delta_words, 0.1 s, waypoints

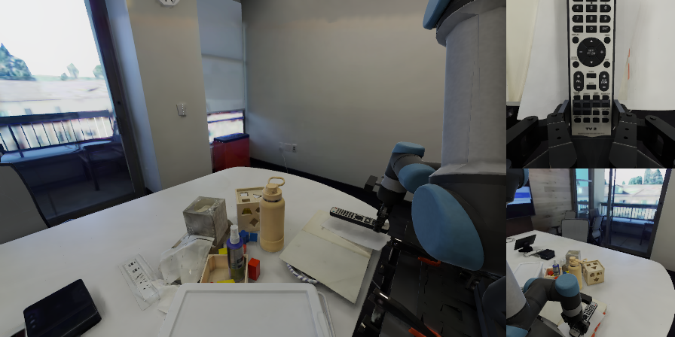R 447 465 616, -8 99 6, 61 0 79, 47. Camera 563, -1 36 93, 100 2 0

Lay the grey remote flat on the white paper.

R right 3 down 1 away 1 ccw 1 close 40
